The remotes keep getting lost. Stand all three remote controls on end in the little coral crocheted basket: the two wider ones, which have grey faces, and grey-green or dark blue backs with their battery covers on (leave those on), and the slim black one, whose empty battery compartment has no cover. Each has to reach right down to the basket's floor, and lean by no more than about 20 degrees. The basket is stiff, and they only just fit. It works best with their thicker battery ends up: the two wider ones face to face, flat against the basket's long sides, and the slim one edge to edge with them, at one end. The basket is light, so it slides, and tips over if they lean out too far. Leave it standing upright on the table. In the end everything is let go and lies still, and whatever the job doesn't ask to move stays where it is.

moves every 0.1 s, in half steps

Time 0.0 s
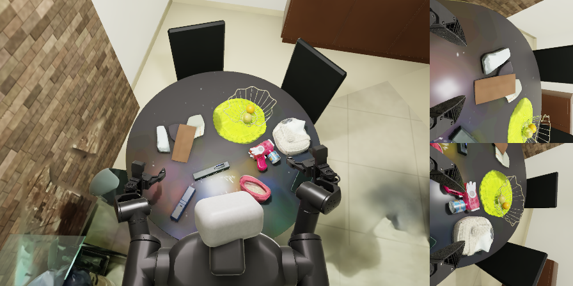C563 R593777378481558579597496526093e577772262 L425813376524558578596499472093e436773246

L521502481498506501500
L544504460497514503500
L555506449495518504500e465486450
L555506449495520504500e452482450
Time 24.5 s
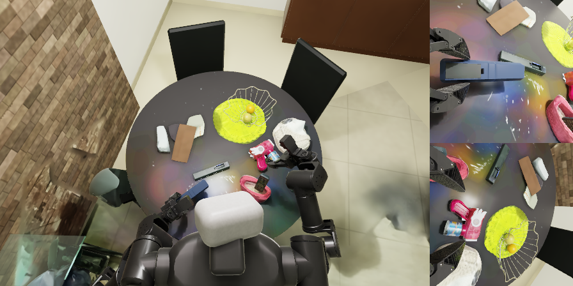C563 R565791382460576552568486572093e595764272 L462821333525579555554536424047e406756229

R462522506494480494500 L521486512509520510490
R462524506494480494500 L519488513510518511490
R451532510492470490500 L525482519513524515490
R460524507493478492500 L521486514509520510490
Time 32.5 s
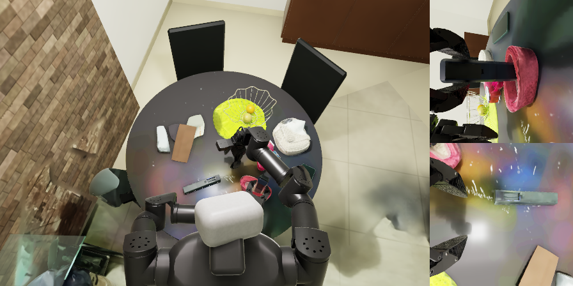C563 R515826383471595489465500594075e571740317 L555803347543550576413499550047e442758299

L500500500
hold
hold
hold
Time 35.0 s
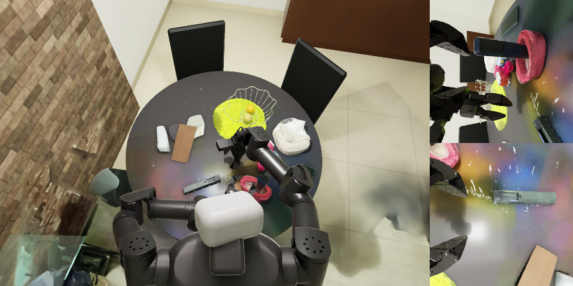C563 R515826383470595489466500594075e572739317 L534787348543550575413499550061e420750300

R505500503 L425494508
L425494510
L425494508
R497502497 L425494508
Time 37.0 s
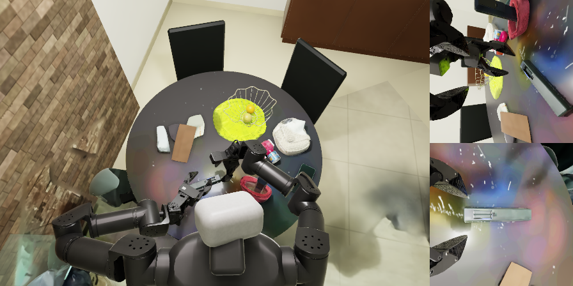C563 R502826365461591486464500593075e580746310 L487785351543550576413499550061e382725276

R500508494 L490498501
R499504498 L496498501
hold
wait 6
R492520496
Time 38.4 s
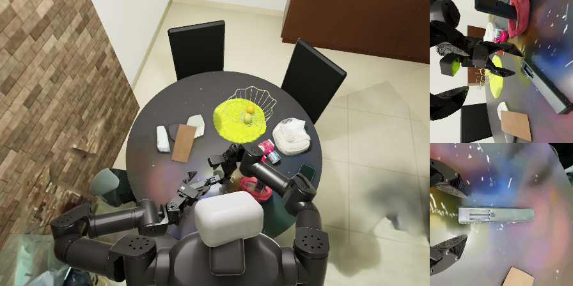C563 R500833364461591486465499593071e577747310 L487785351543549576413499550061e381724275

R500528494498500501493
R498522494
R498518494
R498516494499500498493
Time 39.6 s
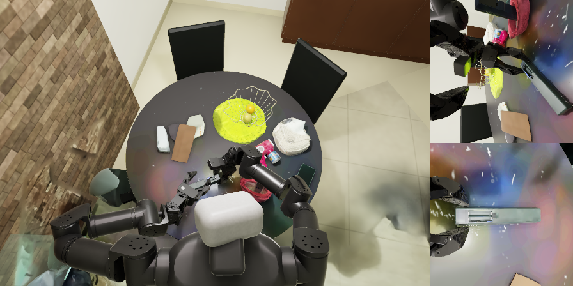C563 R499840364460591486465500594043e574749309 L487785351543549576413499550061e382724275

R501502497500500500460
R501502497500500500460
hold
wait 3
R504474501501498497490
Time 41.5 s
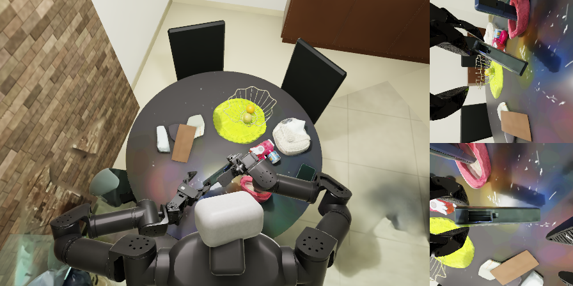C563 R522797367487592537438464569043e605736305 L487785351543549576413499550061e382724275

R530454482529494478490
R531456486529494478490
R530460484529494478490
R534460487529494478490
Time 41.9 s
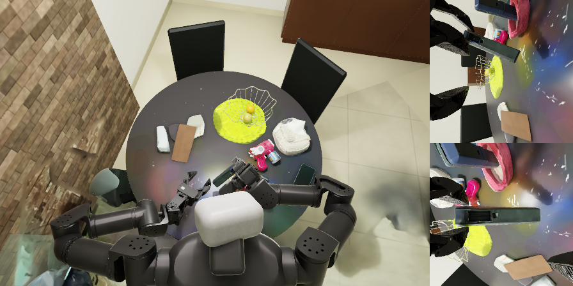C563 R529788365500583556429461559043e608734304 L487785351543549576413499550061e382724275

R531464486528494476490
R532464489528494476490
R528468489528494476490
R527468491527496474490
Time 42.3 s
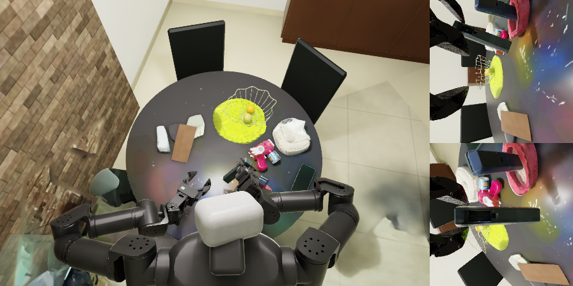C563 R536780363512568573420463548043e609735302 L487785351543549576413499550061e382724275

R522472491525498473490
R513476494520500470490
R508486493515500468490
R514498491508508466490e429664346
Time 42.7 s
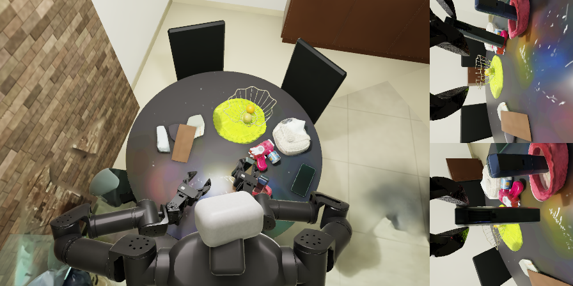C563 R538774363523551583411476540043e604749290 L487785351543549576413499550061e382724275

R509508489501512466490e399636365
R501516489496512468490e386600396
R495520491491510473490
R492514494494506483490
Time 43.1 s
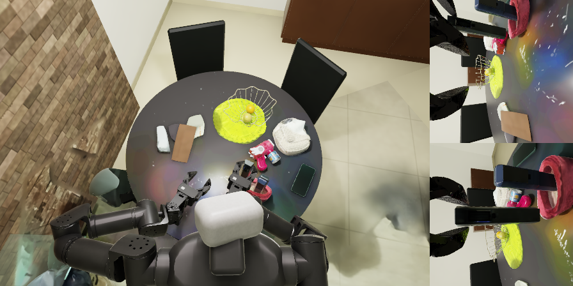C563 R537777361539545580411498545043e586768272 L487785351543549576413499550061e382724275

R497508497499504490490e462518473
R503510495497502490490e471514469
R504512492496502493490
R504510494498500492490
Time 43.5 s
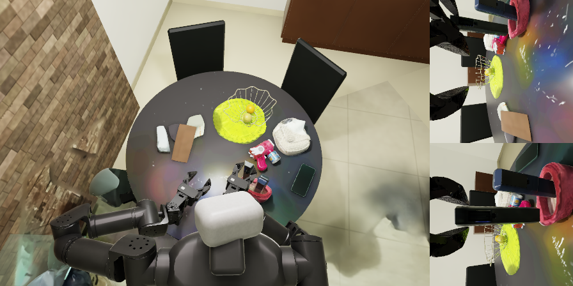C563 R538778360543543579411505546043e581770267 L487785351543549576413499550061e382724275

R503508495499500492490e478510471
R501504496e478510471
R498506494
hold
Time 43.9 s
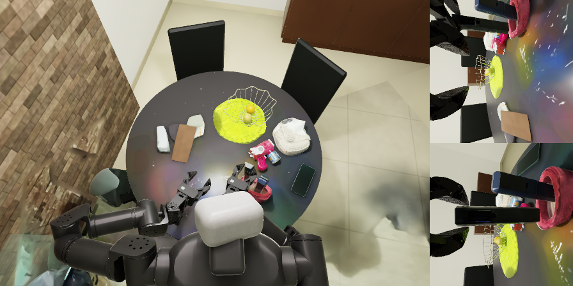C563 R538779359545542579412508546043e578771264 L487785351543549576413499550061e382724275

hold
R499496503
R499496503
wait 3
R504500499
R507504496
R510508492e489506468
R511508490e484508459
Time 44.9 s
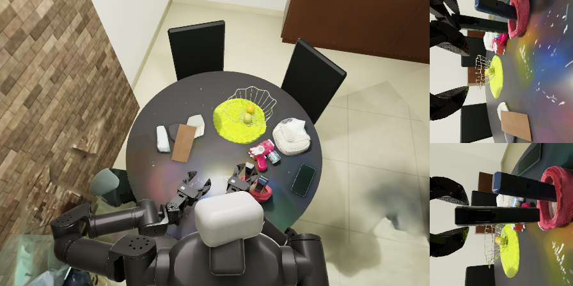C563 R539779359544541580411507546043e578772261 L487785351543549576413499550061e382724275

R511510488
R511510490
R512508492
R512508492e490502470
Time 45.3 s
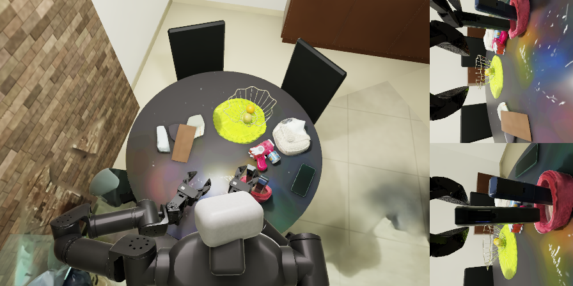C563 R541781357544542579411507546043e578772257 L487785351543549576413499550061e382724275

R509504495e493502484 Le500500500
R507508489
R505504496e510498505 Le500500500
R505504496
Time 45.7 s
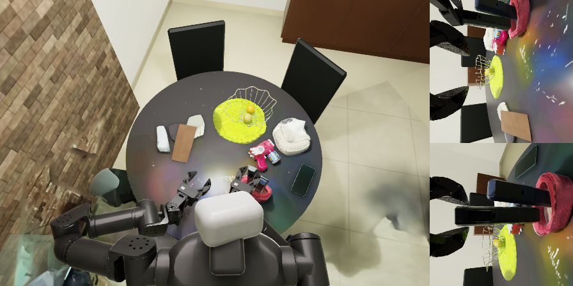C563 R542782356545542579412507546043e578772255 L487785351543549576413499550061e382724275

R505508496
R503512497
R501516497e495502491
R501518497
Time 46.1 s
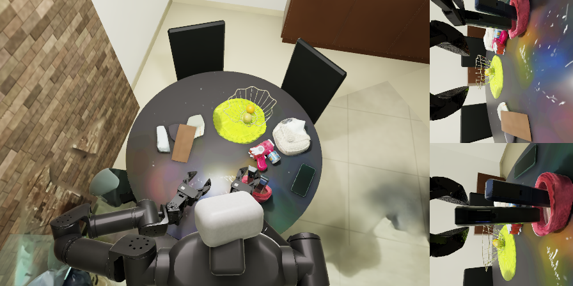C563 R542783356544542579411507546043e579772254 L487785351543549576413499550061e382724275

R501518497
R501516497
R501516497
R501516497
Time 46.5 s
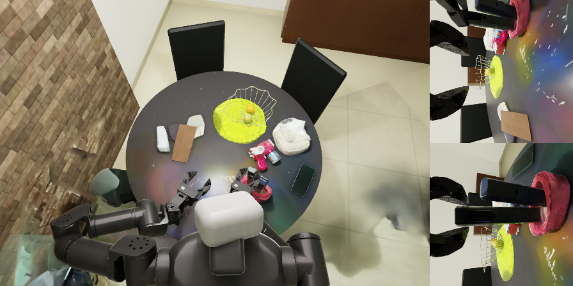C563 R542786356544542579412507546043e579772253 L487785351543549576413499550061e382724275

R501512497e507498508 Le500500500
R501510497
R502510499
R502512499
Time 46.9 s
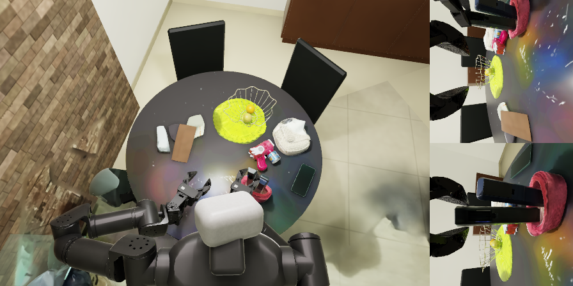C563 R542788356544542579412507546043e580772254 L487785351543549576413499550061e382724275

R503514501
R502516499e492502490
R504516499e492502490
R501518497
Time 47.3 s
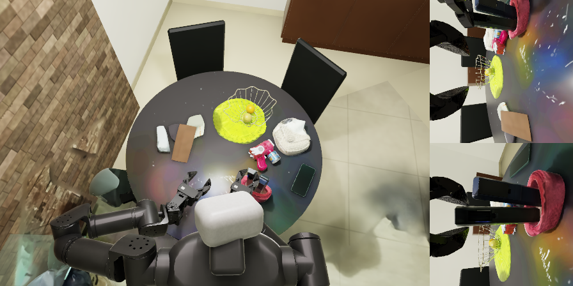C563 R542790357544542579411507546043e580772252 L487785351543549576413499550061e382724275

R502516499
R501516497
R501516497
R501516497
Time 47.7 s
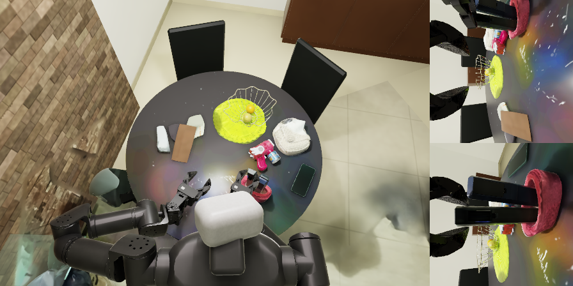C563 R543793357545542579412507546043e580772252 L487785351543549576413499550061e382724275

R502516499
R502516499
R501512497
R500500500500500500490
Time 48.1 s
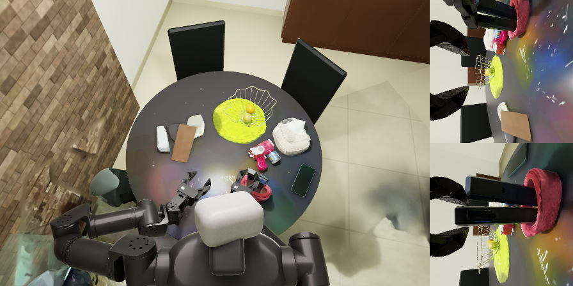C563 R543793357545541579412506547043e580772252 L487785351543549576413499550061e382724275

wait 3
R500502500500500500514
R500502500500500500509
R500502500500500500506
hold
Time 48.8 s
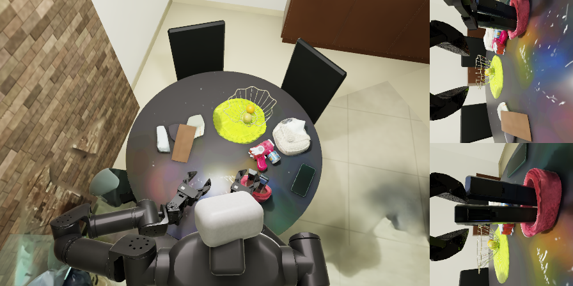C563 R543793357545541579412506547051e580772252 L487785351543549576413499550061e382724275

hold
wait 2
R500482500
R500466500
R501446504
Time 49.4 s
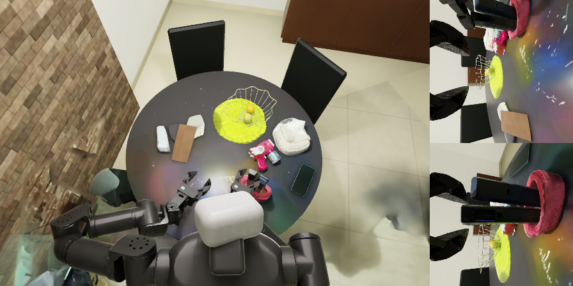C563 R543789357545541579412507546051e579772253 L487785351543549576413499550061e382724275

R499434504
R497438505
R499450504e473504500
R501474502e479504492
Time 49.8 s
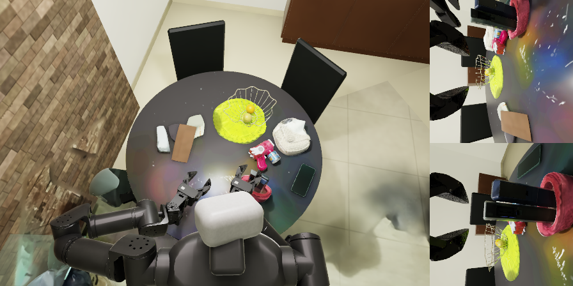C563 R542779358545541580412507546051e577772255 L487785351543549576413499550061e382724275

R502492499
hold
hold
hold
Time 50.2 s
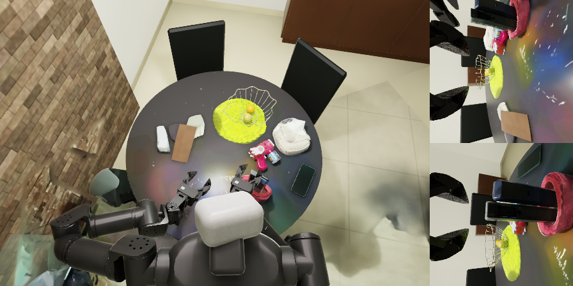C563 R543778358545541579412506547051e576772254 L487785351543549576413499550061e382724275

hold
hold
hold
hold
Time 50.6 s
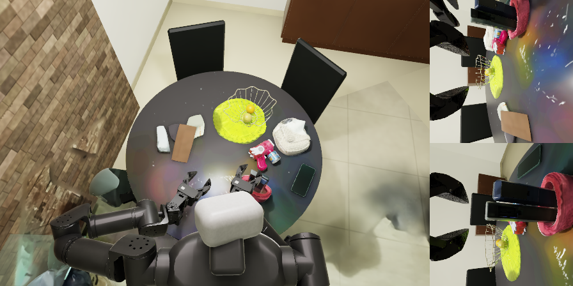C563 R543778358545541579412506547051e576772254 L487785351543549576413499550061e382724275

hold
hold
hold
hold
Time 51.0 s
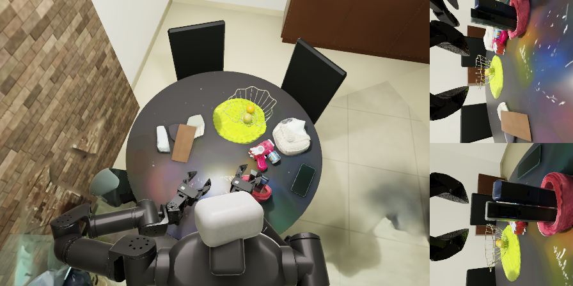C563 R543778358545541579412506547051e576772254 L487785351543549576413499550061e382724275

done
